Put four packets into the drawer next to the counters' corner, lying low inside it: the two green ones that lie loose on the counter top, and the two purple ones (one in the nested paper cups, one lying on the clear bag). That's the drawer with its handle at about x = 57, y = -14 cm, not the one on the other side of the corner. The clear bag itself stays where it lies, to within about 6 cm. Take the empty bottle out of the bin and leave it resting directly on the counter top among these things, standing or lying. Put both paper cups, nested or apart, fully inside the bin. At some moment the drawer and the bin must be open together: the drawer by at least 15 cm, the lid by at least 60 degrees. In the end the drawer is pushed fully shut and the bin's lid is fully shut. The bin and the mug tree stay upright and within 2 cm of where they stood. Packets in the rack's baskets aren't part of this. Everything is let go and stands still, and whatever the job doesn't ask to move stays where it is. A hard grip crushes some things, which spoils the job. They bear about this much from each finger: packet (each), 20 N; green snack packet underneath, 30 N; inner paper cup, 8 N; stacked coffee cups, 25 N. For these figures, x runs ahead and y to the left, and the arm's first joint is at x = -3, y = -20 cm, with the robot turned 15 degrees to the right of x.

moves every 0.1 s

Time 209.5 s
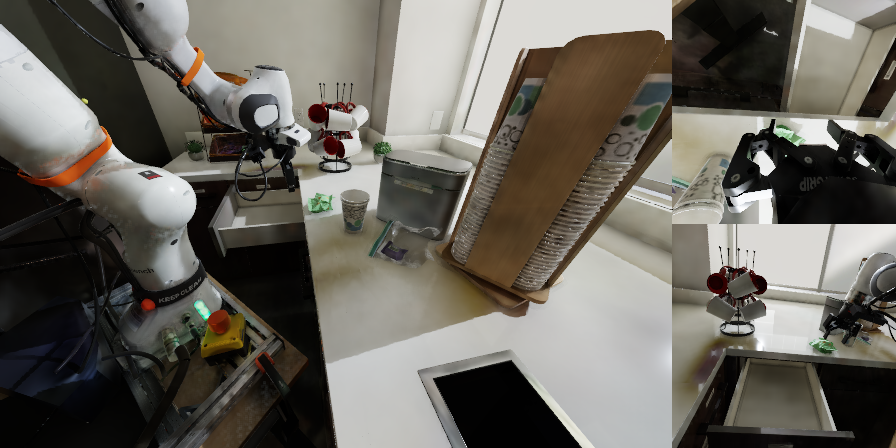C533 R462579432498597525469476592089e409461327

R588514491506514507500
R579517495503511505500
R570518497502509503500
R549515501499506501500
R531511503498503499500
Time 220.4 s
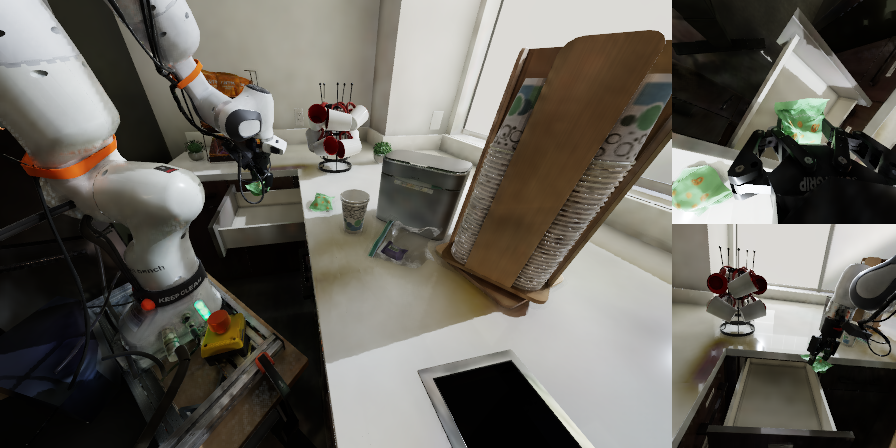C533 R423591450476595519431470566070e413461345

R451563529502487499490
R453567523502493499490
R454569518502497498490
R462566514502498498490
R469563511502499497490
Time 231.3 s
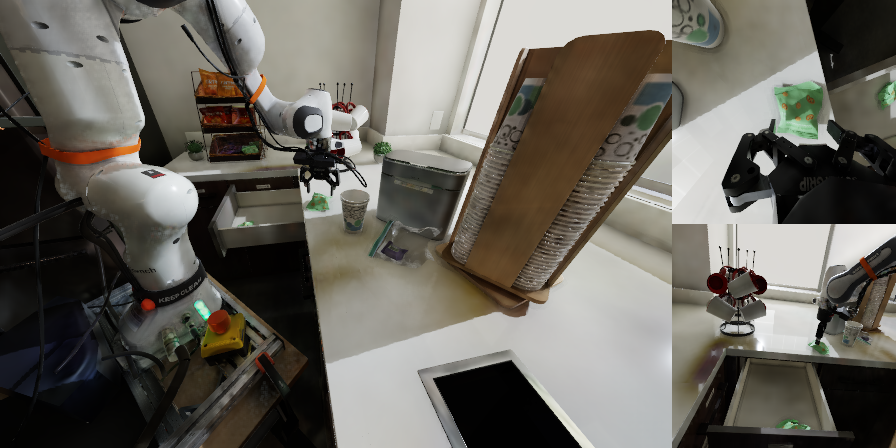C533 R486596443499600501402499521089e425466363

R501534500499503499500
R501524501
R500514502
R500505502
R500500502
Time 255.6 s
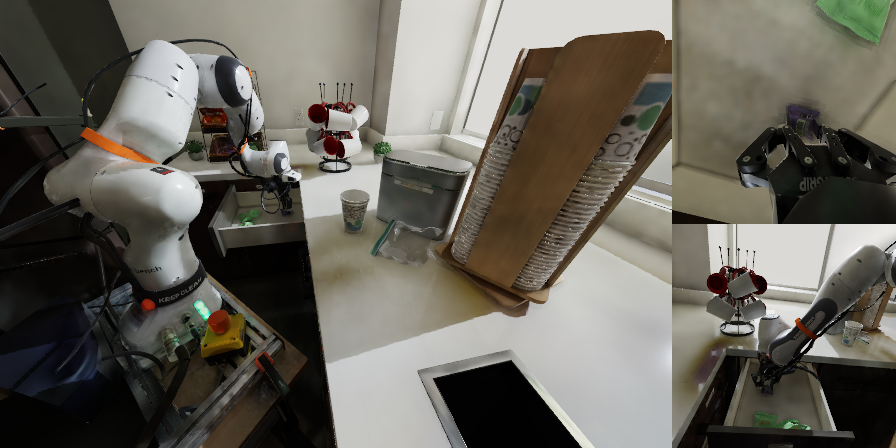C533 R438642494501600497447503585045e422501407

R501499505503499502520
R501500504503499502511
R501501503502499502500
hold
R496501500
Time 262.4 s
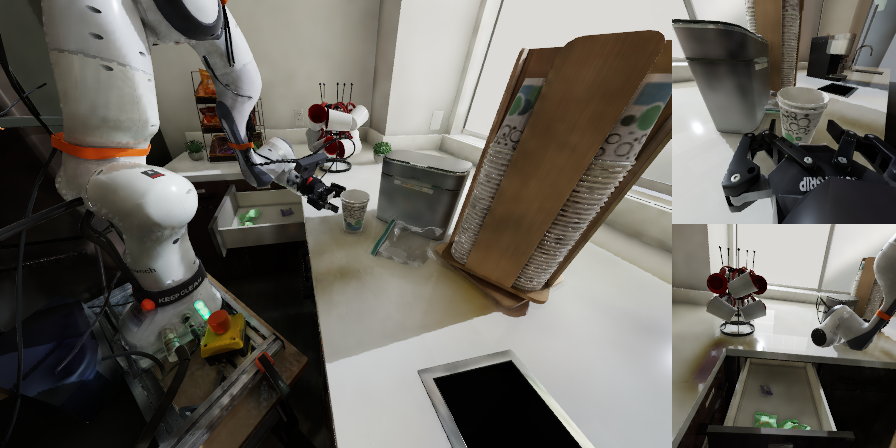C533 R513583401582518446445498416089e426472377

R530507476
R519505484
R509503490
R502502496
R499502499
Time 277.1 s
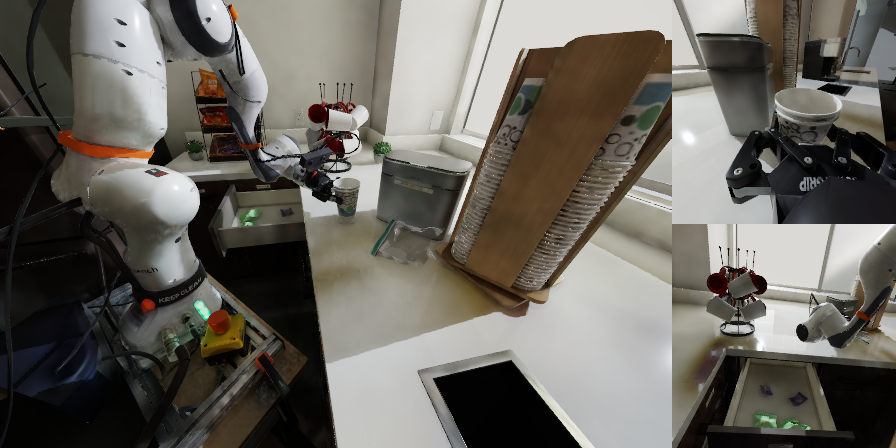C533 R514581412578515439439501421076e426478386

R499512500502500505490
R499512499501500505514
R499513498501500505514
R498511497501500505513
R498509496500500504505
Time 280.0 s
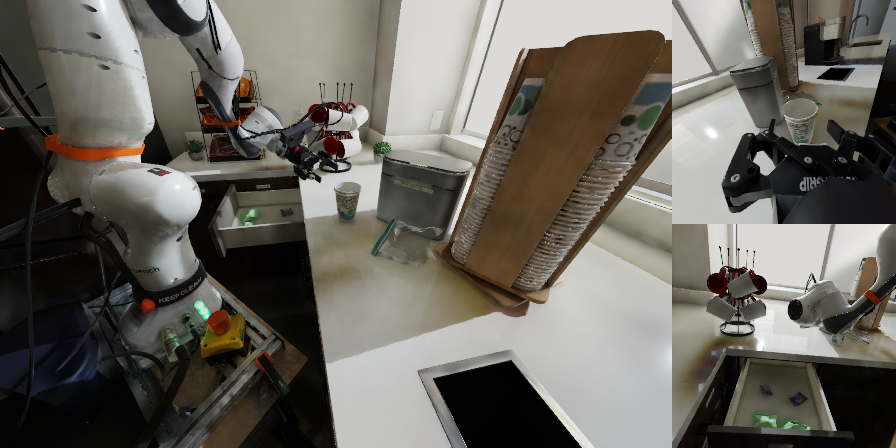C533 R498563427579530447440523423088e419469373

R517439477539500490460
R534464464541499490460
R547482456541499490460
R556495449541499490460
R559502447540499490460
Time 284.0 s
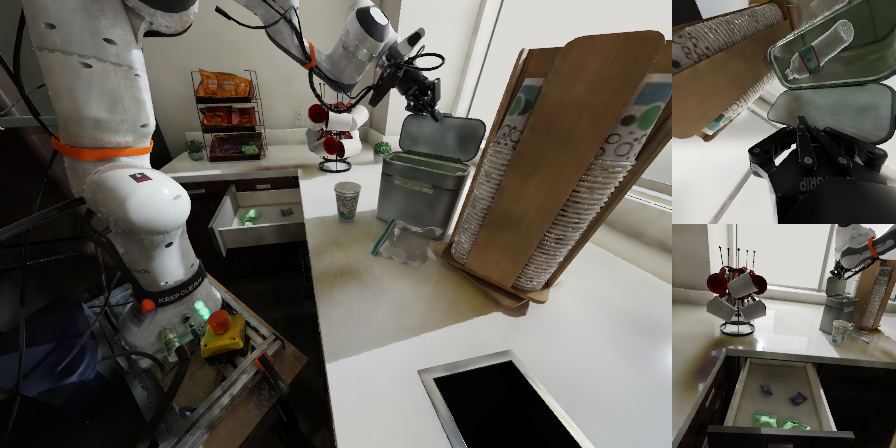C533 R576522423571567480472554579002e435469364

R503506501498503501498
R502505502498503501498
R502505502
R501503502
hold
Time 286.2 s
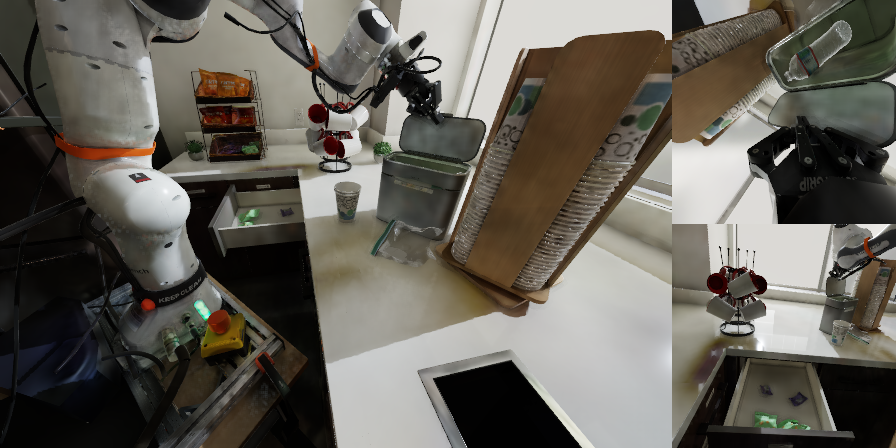C533 R577524423568569476476551582010e437470366

R492510468522523506530
R493513464525526507521
R498518466526527507513
R502522468526528507500
R508528472526529507500
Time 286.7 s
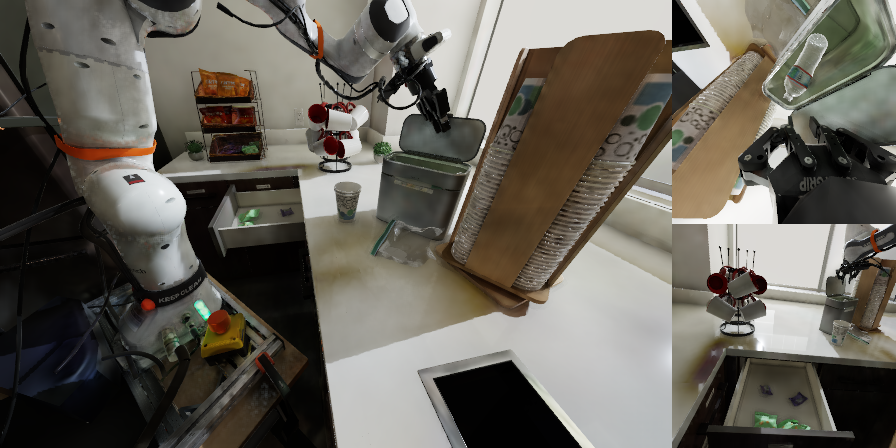C533 R576529411553583482503520598035e438469361

R513531475526529507500
R519534478525529506500
R524536479525529506500
R528535482524528505500
R530532484522527504500
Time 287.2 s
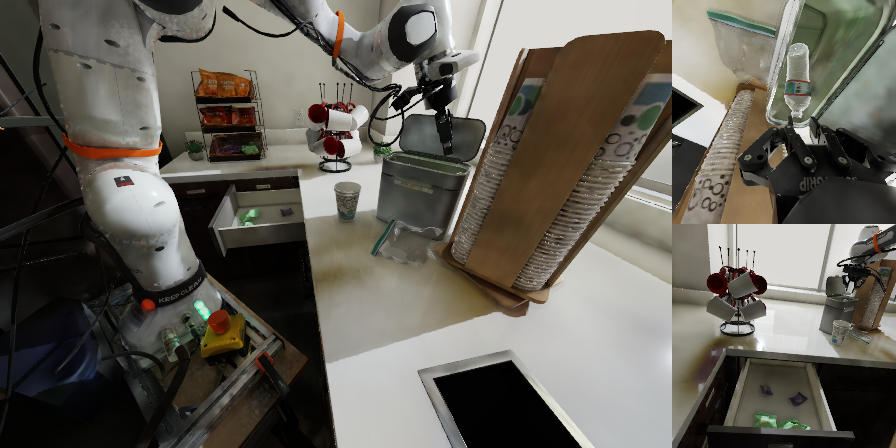C533 R579541402538593496537489592035e443471360

R526521490514519501500
R521511496507512499500
R515504502503506498500
R512500504501504498500
R511500503500503498500
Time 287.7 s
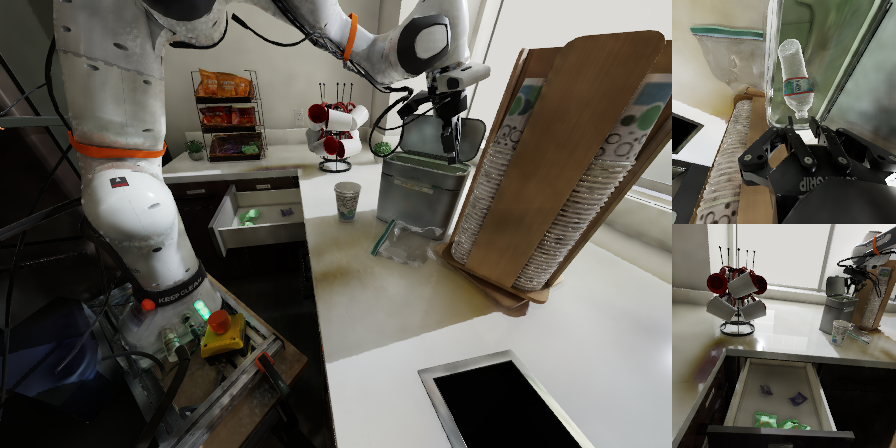C533 R582545399535594500548482586035e446473361

R511501502500502498500
R510502501
R508502500
R506501499
R503500498
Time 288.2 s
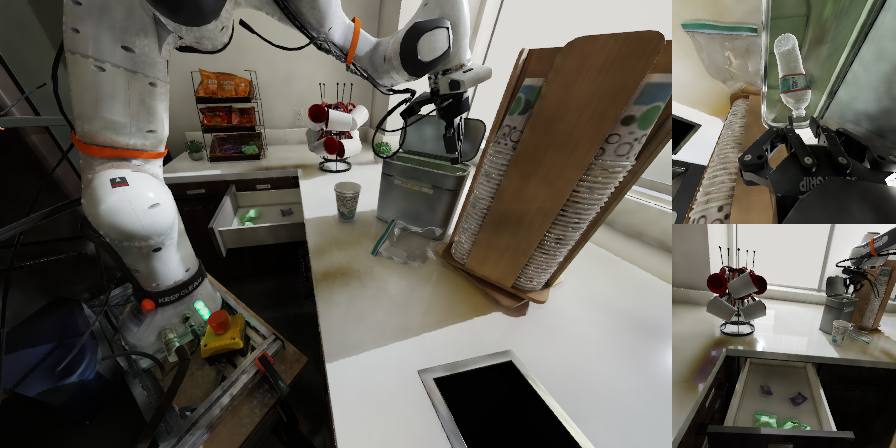C533 R585545400537593499549481585035e447474362

hold
R499499499
R498499500
R497499501
R497499501
R502510501
R507521501
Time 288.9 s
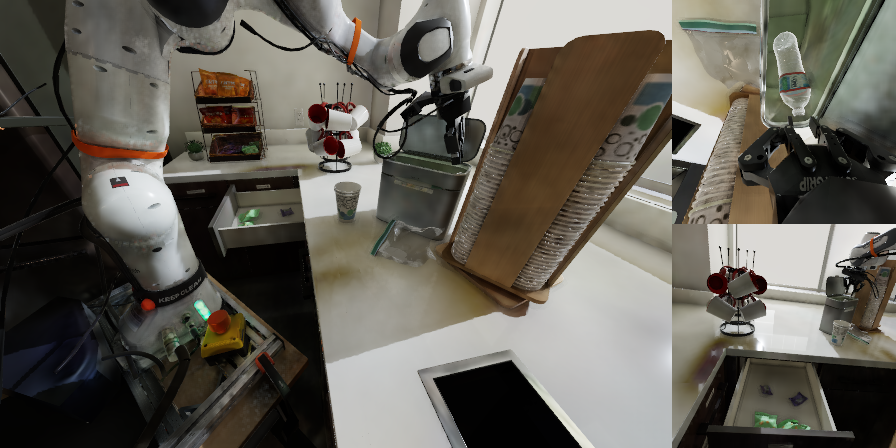C533 R586546400537593500549481585035e448475363

R511530500
R514536499
R514537498
R514534497
R510523497
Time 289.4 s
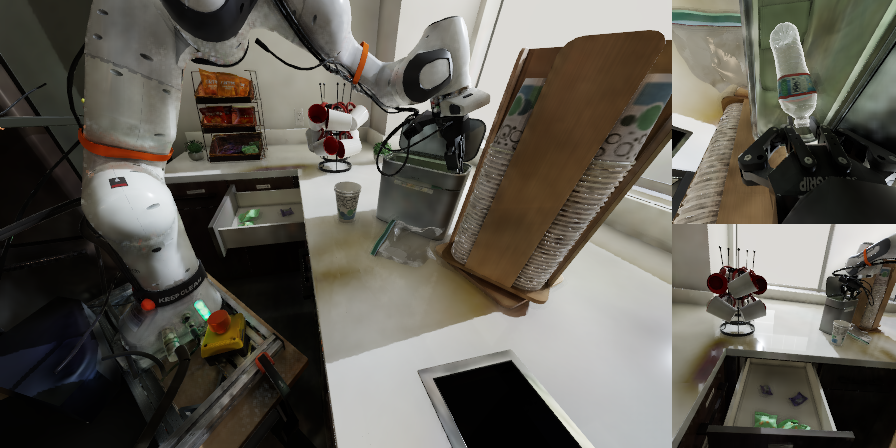C533 R590557400537593499551481584035e452478366

R507512498
R504504500
R503502502
R503501503
R503501503
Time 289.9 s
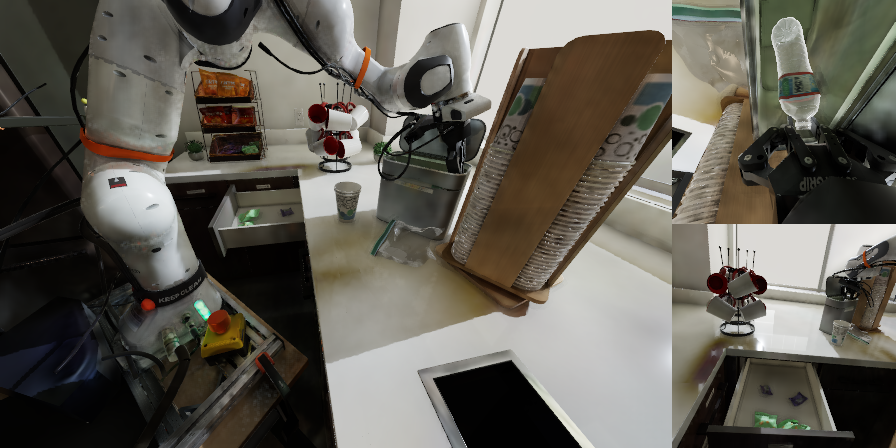C533 R590559399537593499550481584035e453479366

R503501503
R502501503
R502501502
R501501502
hold
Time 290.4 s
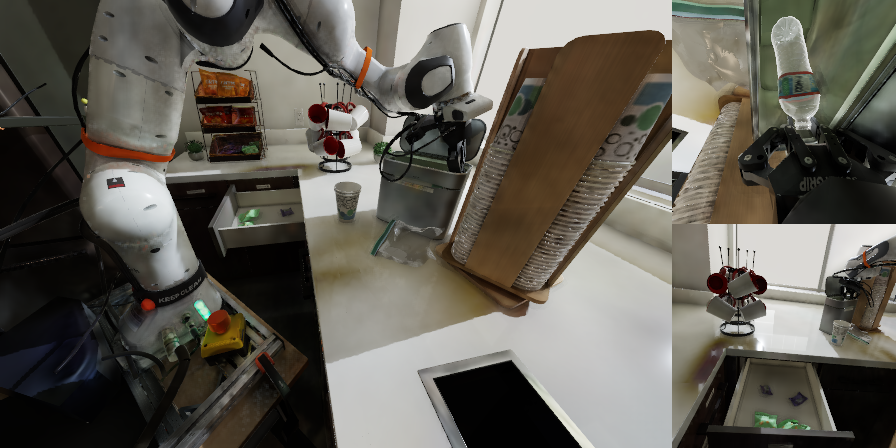C533 R591559400537593500549481585035e454480366

hold
hold
R499501500500501500469
R499501500500501500469
R499501500500501500472
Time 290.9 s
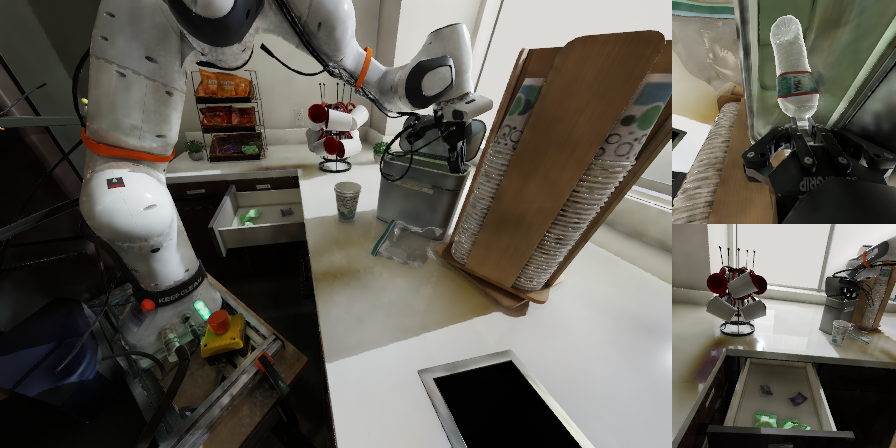C533 R591559400537593500549481585019e454480366

R499502499500501500482
R498502499500501500489
R498502499500501501490
R494489499497501497490
R490477500495501494490
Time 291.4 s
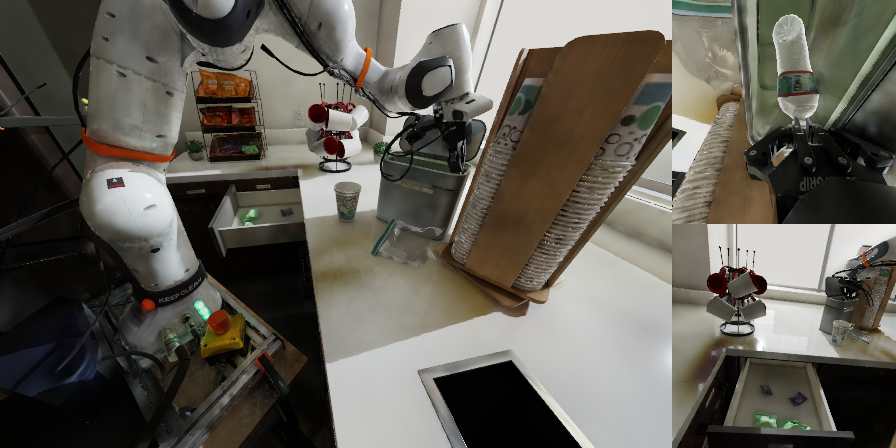C533 R592559401538592499548481585015e453479366

R485463501493501491490
R479452501492501489490
R471437501490501486490
R466427500489501483490
R461420502488500481490
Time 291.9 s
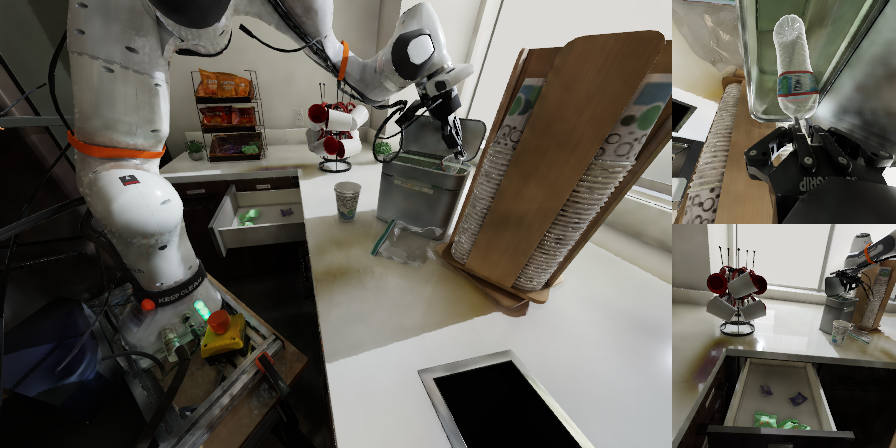C533 R588540404554583486546485588015e444474365

R458418503489500481490
R457420504490500484490
R458423502492501487490
R464436498493501491490
R470447496494502493490
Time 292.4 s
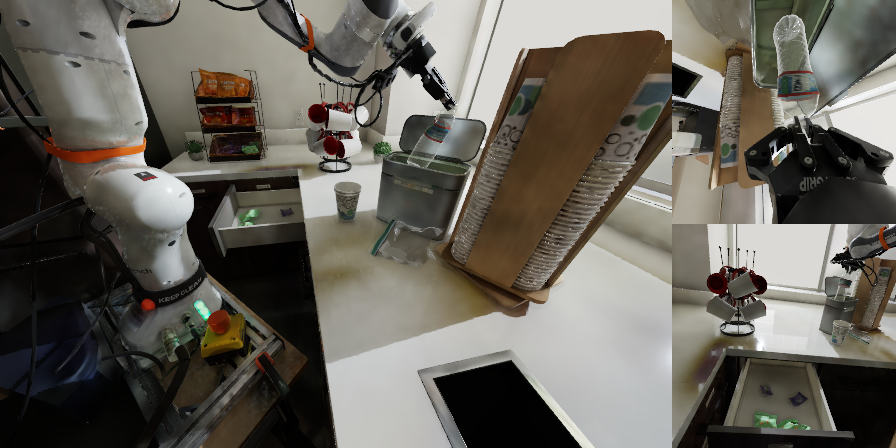C533 R576511411570569479541486590015e432466358

R480468491496502496490
R488482490497502498490
R493492488498502499490
R495495488498502499490
R495495489498502499490
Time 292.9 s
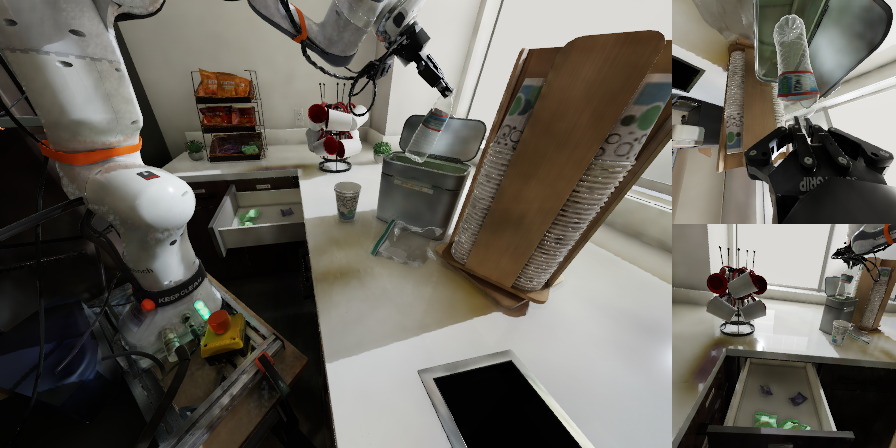C533 R573506411571567478541486590015e430465355

R495496489
R495496491
R495498494
R495499496
R497501498
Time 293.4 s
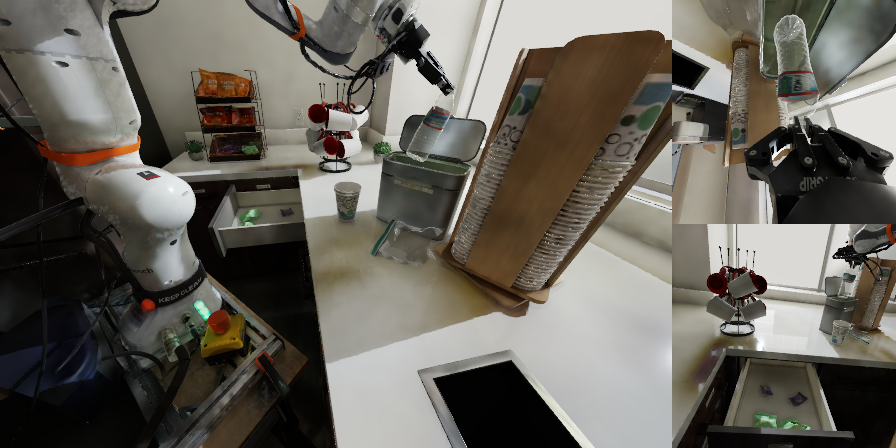C533 R572504409571566476542487590015e429464354

R498502499
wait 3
R502499501
R502499500
R502499501
R502499501
R502499501
R502499501
R502499501
R502499501
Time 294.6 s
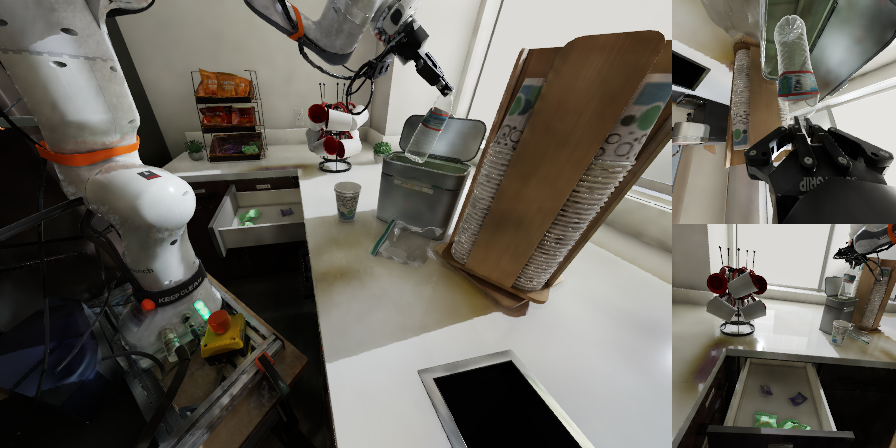C533 R571505408571566476542487590015e428464353

R502499501
R502499501
R502499501
R491497512499499499490
R480496523499498497490
R463494539498497495490
R448493548497497495490
R437494551496496495490
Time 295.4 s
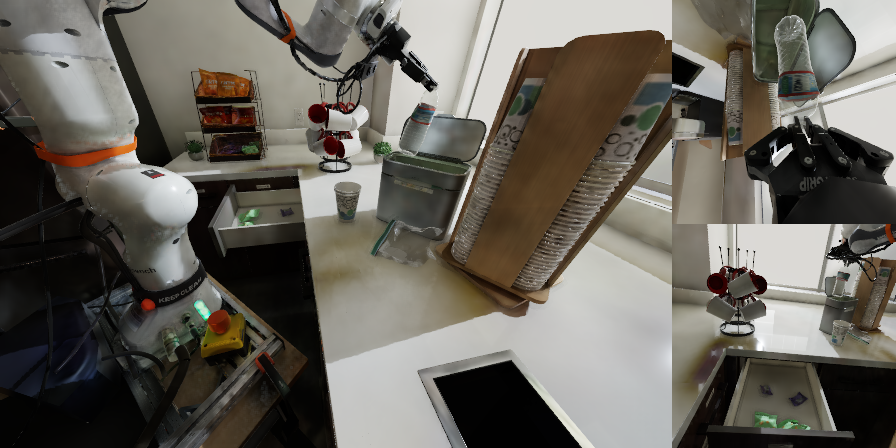C533 R563502422576561477538487592015e427464354

R433495551496496495490
R434501548496496495490
R436507545496496494490
R439517543496496494490
R441524542495495493490
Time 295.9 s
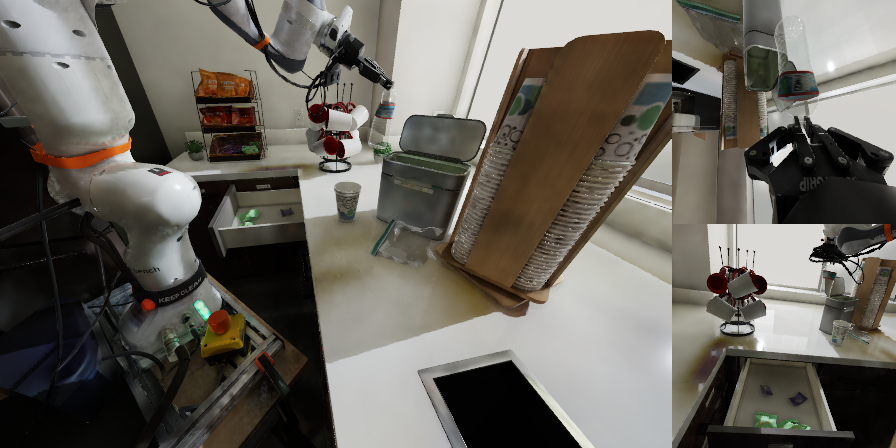C533 R540503444582553480530489595015e422463355

R444534540495495493490
R447541539494495493490
R457554533495497494490
R465564527496498495490
R479573516497500496490
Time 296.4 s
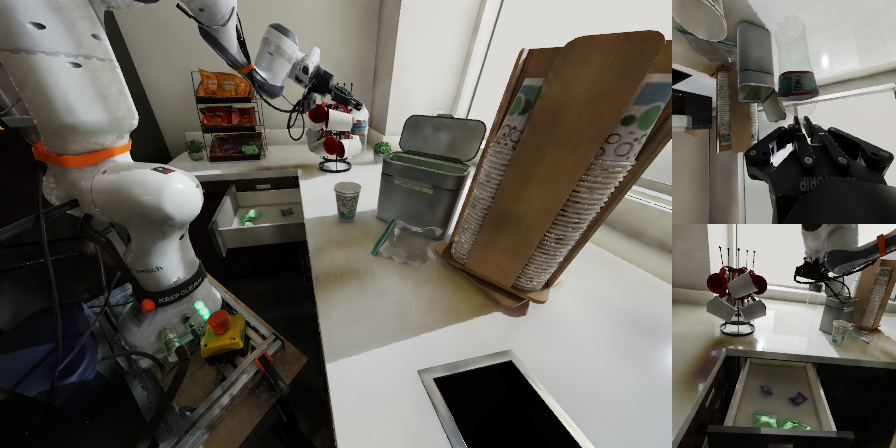C533 R521521459587546484523491597015e419464361

R488579507498501498490
R496579501
R499578499
R501564499
R502551498
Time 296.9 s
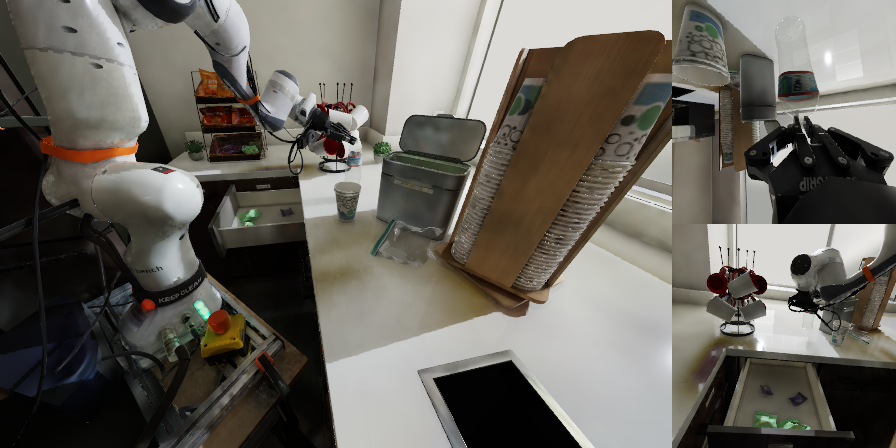C533 R519548461588544481524492597014e420468371

R502539499
R502532499
R501522498
R501514498
R501508498500499501514
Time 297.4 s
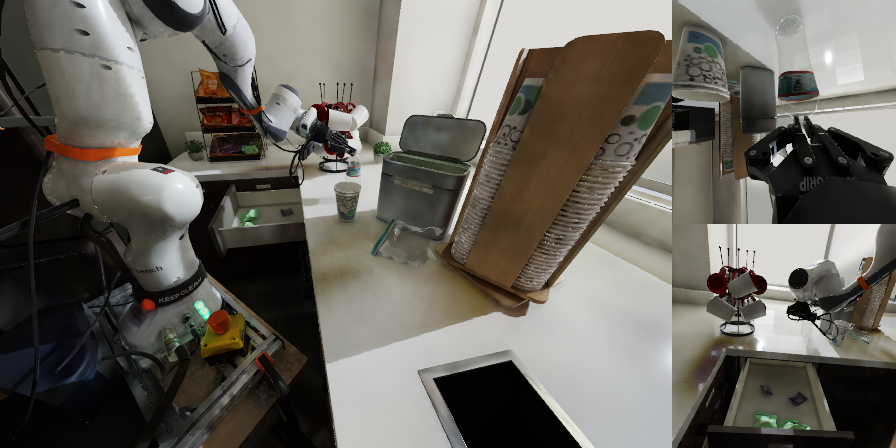C533 R519556461588543481524492597014e421470376

R501506498500499501510
R501505498500499501531
R501506498500499501522
R501505498500499501520
R500504498500500501513
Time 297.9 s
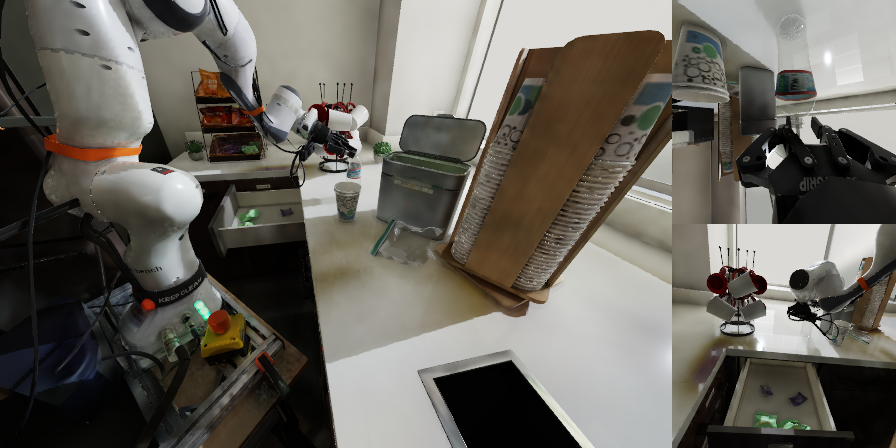C533 R520557460588544482524492597043e422470375

R499502499
hold
hold
hold
hold
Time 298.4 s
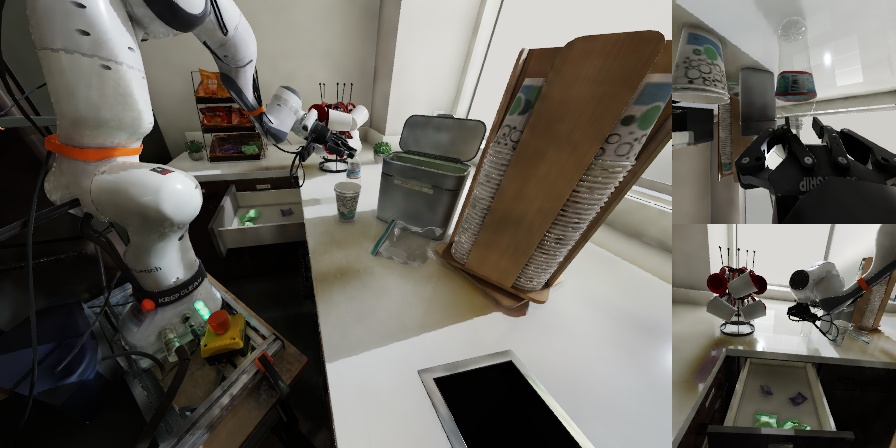C533 R519558460588544482524492597045e422470375

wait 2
R486493502
R473486505
R465481504498497503500
R463479501496495507500
R469481495490488514500
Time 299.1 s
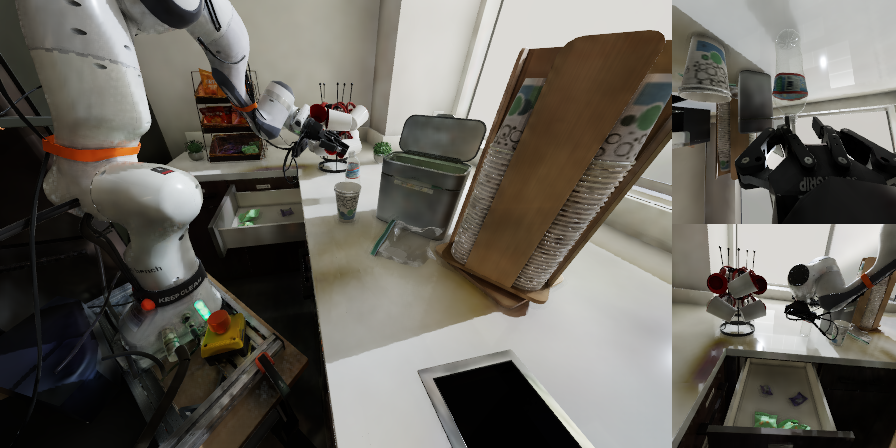C533 R511555464587546486519494598045e420469372

R476483490486483520500
R482487488484478524500
R486489487483476526500
R488491487483475527500
R489493488483474527500
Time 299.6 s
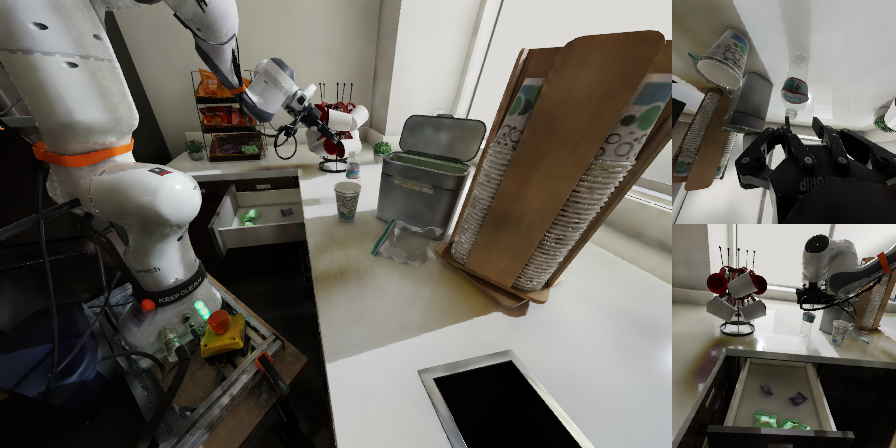C533 R506550462573568495492515599045e419464360

R489494490483474527500
R489495491484473526500
R489495492484473526500
R490494494484473526500
R491495491484474525481
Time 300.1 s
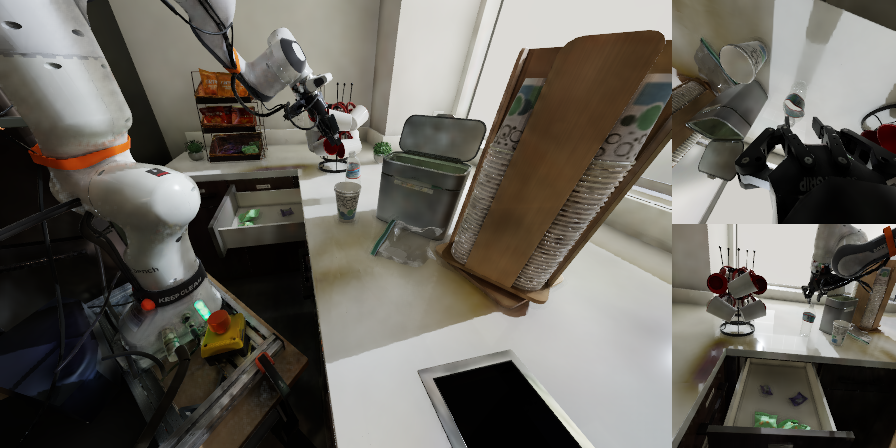C533 R502548458547588499455525586044e419462354

R491496487484475524481
R489502474487480519484
R487508463490486514493
R483516446492489511500
R477521431493491511500
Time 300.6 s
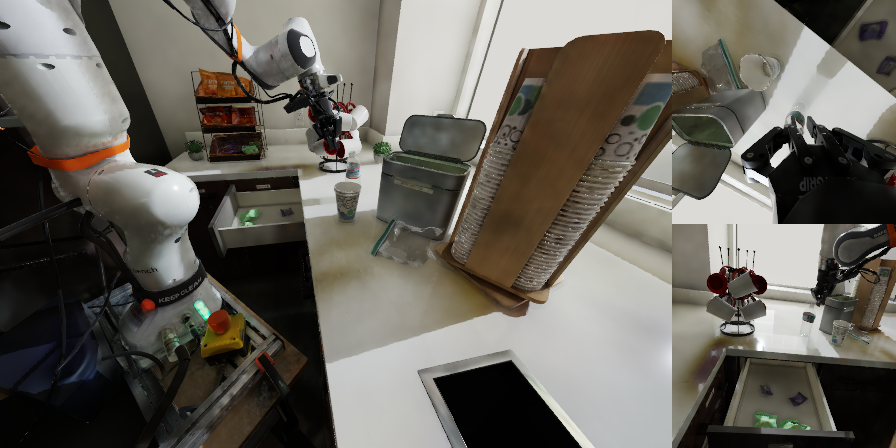C533 R500551448531595494434526571026e420462350

R482527424494490512500
R489531423495490512500
R499531438496491511500
R506530456498492510500
R504520478500494507500
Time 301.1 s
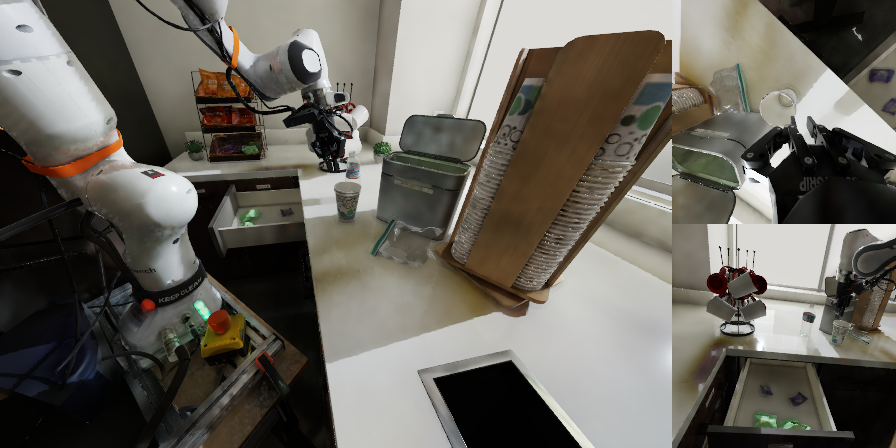C533 R500562423522597488426524563026e418461339

R501512492501496505500
R498505500501497503500
R497502503501497503500
R498501503501498503500
R498501503501498503500
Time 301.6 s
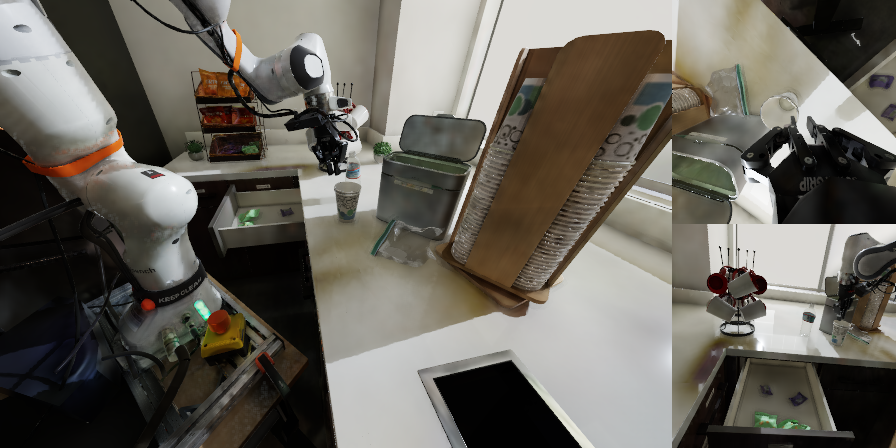C533 R500564422520597489424522561026e418461338

R499501502
hold
hold
R500500502
R500499502
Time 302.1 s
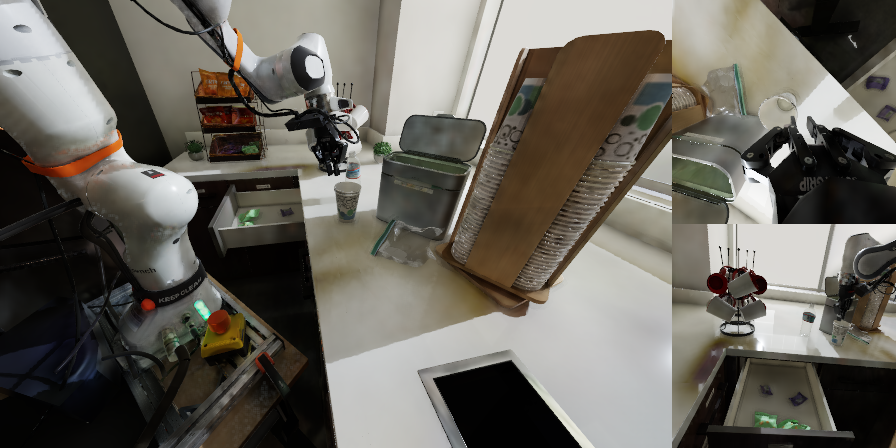C533 R499564422518598490423521560026e418461338

R501499502
R501499501
hold
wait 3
R503512499
R506523499
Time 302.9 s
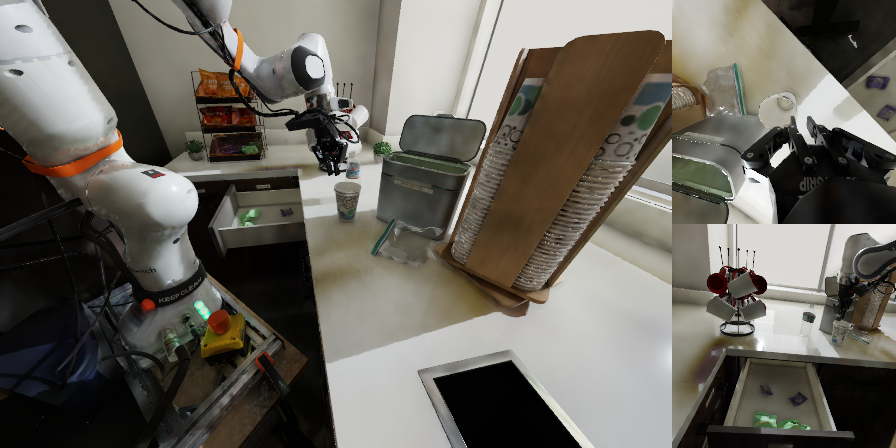C533 R500565423518598490423521560026e419461339

R507532498
R507538497
R506538496
R505535495
R503524495
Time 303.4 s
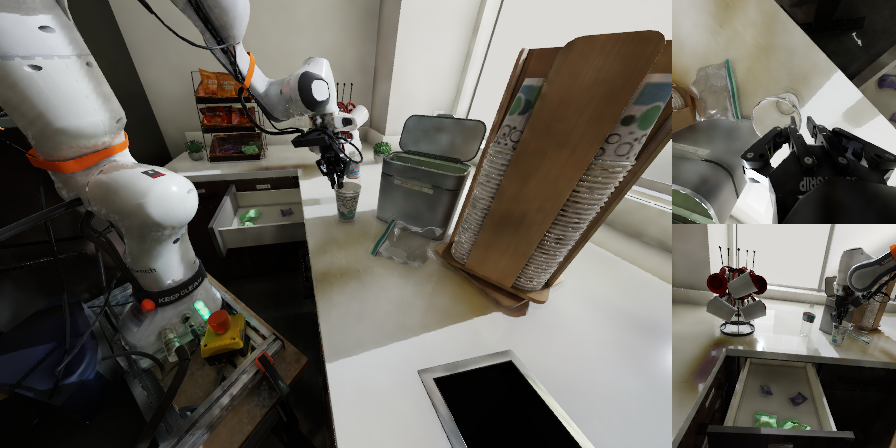C533 R503577422518598489423521560026e421462346

R501513496
R499505496
R499502497
R498501497502500500492
R498501497502500500492
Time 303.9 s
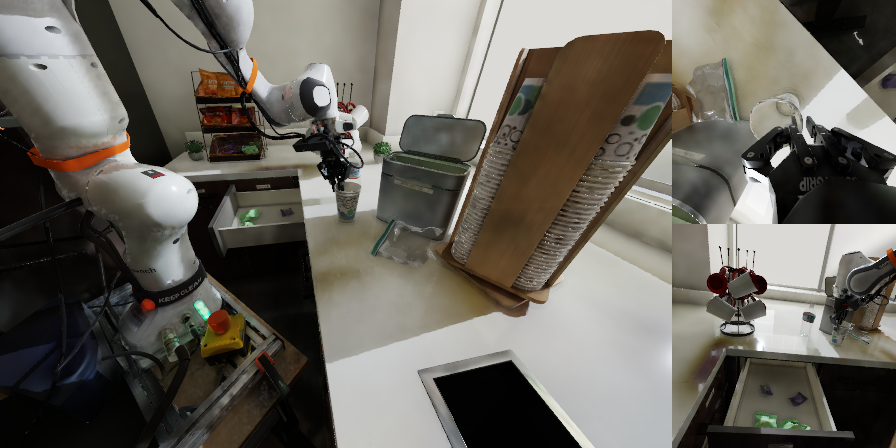C533 R504579422518598489423521561021e422462347

R498501496501500500485
R497500497501499500491
R496499498501499500493
R496498500
R497497500
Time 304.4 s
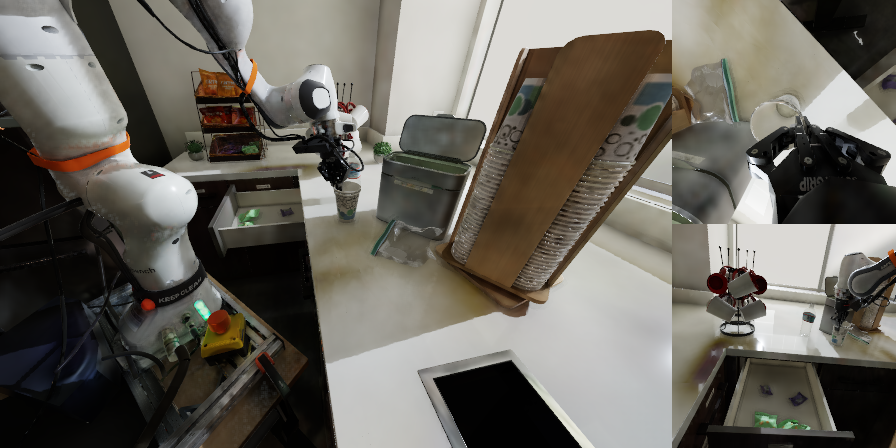C533 R503579421518598490423521560008e422462346

R498498500
hold
hold
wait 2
R501486500
R501471500
